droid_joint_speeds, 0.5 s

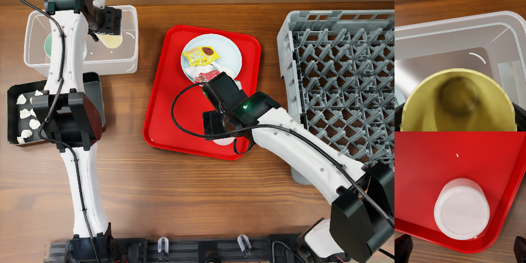R joints 35 96 70 -49 9 27, 300 -60 126, 29 4 -96, 12 -99 0, 85. L joints 4 149 149 -63 5 11, 602 264 132, 46 -8 -88, -12 -99 2, 76. Camera 17 27 914, 32 -1 -95, -3 -100 0

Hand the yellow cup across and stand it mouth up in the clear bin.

[0.00, 0.00, 0.00, 0.01, 0.00, 0.01, 0.10, 0.00, -0.02, -0.06, 0.03, 0.00, 0.00, 0.63]
